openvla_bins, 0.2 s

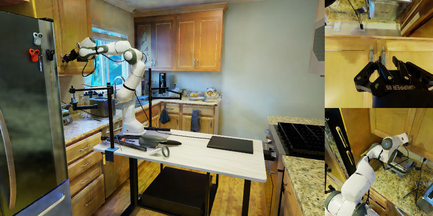R -873 -420 1900, -83 46 33, -28 17 -95, 42. Camera 578, 0 -98 -20

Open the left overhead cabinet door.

121 132 131 128 128 128 127
